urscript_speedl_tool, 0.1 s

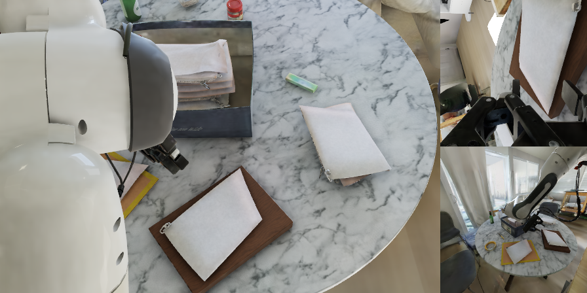R -147 745 454, 67 54 -51, -44 84 32, 53. Camera 869, -7 83 55, 100 9 0

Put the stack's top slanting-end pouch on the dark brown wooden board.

speedl(in_tool([0.001, -0.024, -0.018, -0.60, -0.01, 0.00]), a=5)
rq_move(35)
